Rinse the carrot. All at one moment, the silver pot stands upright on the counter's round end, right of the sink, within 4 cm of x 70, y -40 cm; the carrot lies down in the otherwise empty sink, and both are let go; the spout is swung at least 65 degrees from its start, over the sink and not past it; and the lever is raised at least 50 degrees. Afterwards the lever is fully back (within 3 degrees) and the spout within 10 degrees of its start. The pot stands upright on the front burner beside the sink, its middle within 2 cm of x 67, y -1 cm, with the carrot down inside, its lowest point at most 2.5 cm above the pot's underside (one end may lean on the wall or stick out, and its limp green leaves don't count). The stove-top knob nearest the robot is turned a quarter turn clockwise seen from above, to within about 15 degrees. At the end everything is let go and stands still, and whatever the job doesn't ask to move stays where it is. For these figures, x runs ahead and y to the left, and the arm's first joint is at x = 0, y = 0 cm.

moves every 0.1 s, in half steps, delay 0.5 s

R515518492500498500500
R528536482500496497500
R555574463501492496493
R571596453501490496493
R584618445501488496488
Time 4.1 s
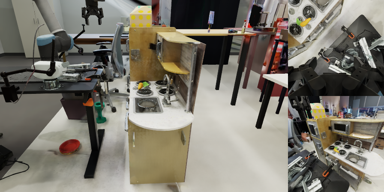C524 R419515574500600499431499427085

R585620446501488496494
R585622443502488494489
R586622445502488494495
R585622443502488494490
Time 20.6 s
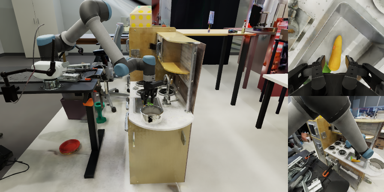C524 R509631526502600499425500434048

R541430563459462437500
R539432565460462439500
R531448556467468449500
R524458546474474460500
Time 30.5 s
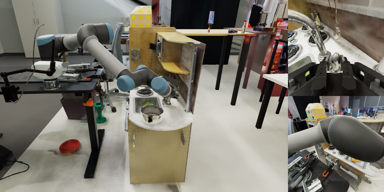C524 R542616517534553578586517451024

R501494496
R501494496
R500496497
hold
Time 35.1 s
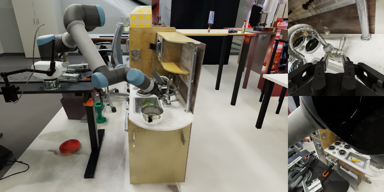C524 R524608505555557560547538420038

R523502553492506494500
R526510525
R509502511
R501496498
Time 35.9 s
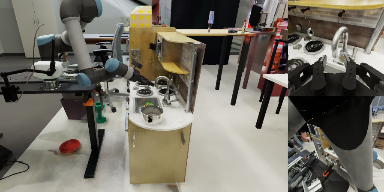C524 R512598525578551537542500409042

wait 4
R515508507
R530520515500502497500
R539530522501502498492
R537534524500502500492
R528526535502516501482
R518516544500530500489
R514510554502542501490
R517510557502544501500
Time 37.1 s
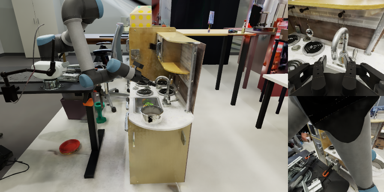C524 R515600526579550536542500409042

R526512553502542501500
R528512547502540501500
R530514536500534503500
R531512532502530501500
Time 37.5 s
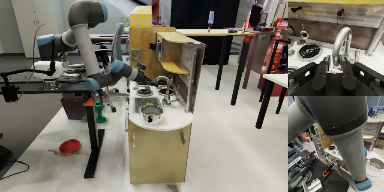C524 R520602532583549526530499405023

R533512523502528501500
R536512523502528501500
R537512515502530501500
R538512514500530500500
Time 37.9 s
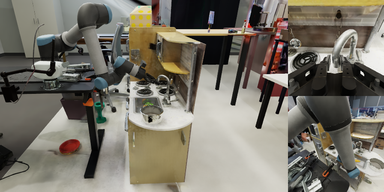C524 R525603540587549506508499400023

R538512511500530500500
R536512510500528503500
R522512505500518503513
R507510504500508503513
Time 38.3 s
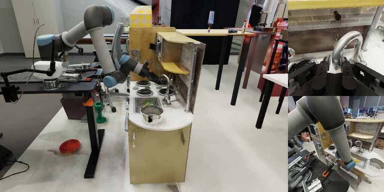C524 R532603545586550488486500401023

R497512503502500501512
R497510503
R497510503
R497508500
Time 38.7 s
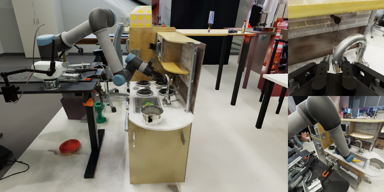C524 R539603546583549473469500405024

R497508500
R499504502
R499504502
hold
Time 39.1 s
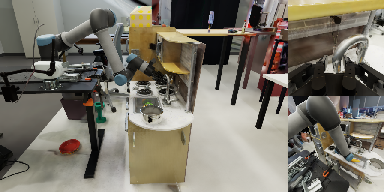C524 R540604546582549472467500406036

hold
R482490506
R464480511
R435462521499500502506
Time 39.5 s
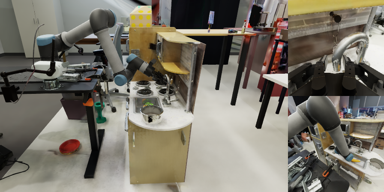C524 R539605546582550472467500406036

R418450525502502501506
R405492503513518519509
R405542479526534535500
R409588456535546551511
R411594453537548552507
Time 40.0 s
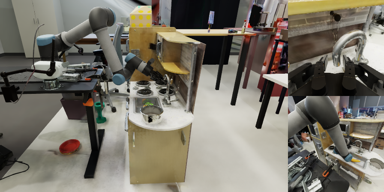C524 R535603548581551472467500406036

R417596450536548554507
R418592451534546550500
R439570461527536539500
R458548469521526528500
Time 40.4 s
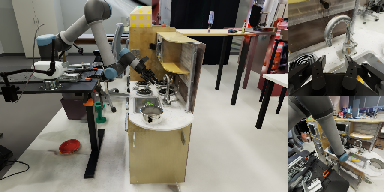C524 R518606548569565468455504411045

R483518483510512513500
R496504489502506504500
R505494497
R505494497
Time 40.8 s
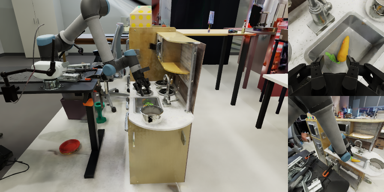C524 R502625540533590471430502429052

R504496498
R504496498
R504496498
R503496500
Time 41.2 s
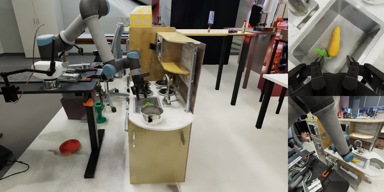C524 R498630537522594474424499435052

R501496498
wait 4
R509514492500508500500
R517530486500516500500
R529558475502526501500
R532574472502528501500
R526582472502520501500
R517578477500510500500
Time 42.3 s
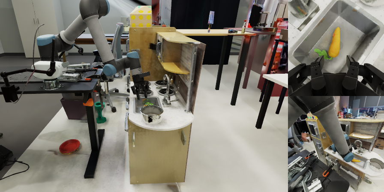C524 R498629537522594473424500435052

R506562484
R505548488
R500526494502500501460
R498516499502500501460
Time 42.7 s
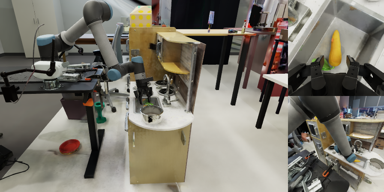C524 R504638532518594471415500447052

R497508500502500501460
R497506500502500501463
R497508500502500501474
R497506500499500502473
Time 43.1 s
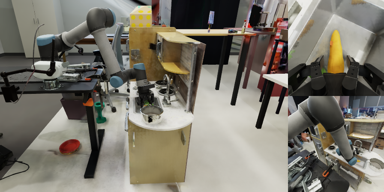C524 R506647529518594470414500449052

R497504500499500502473
hold
hold
hold
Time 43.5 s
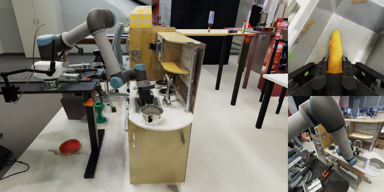C524 R506648529518594471414501449027

hold
hold
hold
hold
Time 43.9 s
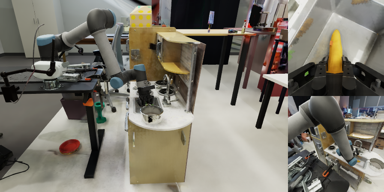C524 R506649529517594470414500449027

hold
R499476502
R497452500
R497408500
R497380500
R498358499
R497356497
R499364470509496505490
R501372446515492510490
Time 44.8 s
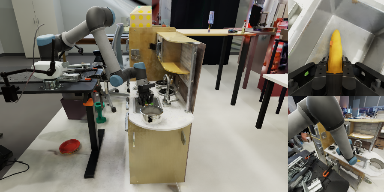C524 R505644529517594471414500449027

R507406399529484522490
R512436371535480527490
R516458348542476531490
R515466350541476529490
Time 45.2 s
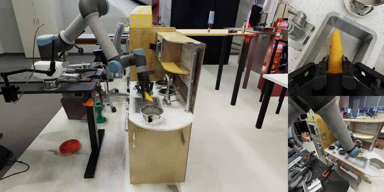C524 R505621529516594471414499449027

R512472356539478528490
R511480360535480527490
R508500394523486517490
R506516421512492508490
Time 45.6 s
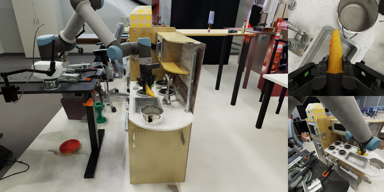C524 R505606511504599490420497441027

R501518464
R503506481
hold
hold
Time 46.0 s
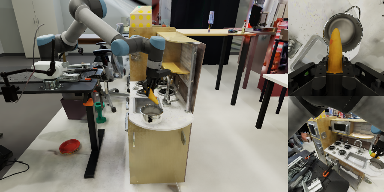C524 R507601486486598513429499430027

hold
hold
R500516500
R500532500
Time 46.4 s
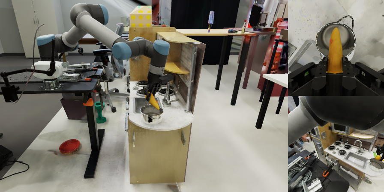C524 R508604479484597516430500428027

R497550500
R497556500
R497562500
R499562502
R499560502
R499558502
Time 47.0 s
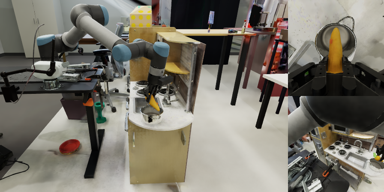C524 R508607479484597516430500428027

R499546502
R500534500
R500518500499500502519
R500508500500500500519
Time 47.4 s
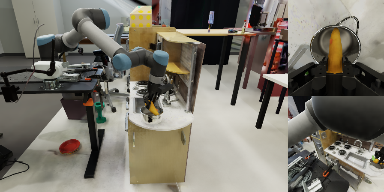C524 R508617479484597516430500428027

R500502500500500500519
R500500500500500500513
hold
hold
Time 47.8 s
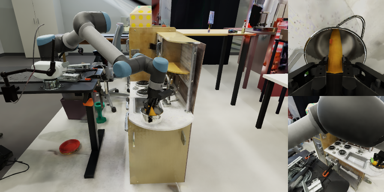C524 R508624479484597516430500428027

hold
hold
R504482498
R507464495
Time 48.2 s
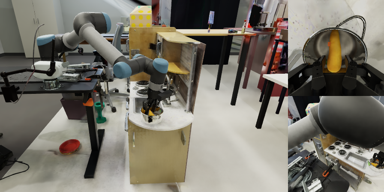C524 R508625479484597516430500428046

R505434485496502492500
R501414477492502485500
R479418466480502462489
R460436461472502447489
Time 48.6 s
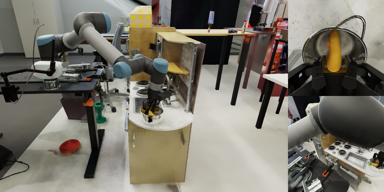C524 R508625479484597516430500428046

R452458464473502445489
R463464469478502458500
R480480483490502478500
R490488494495502490500
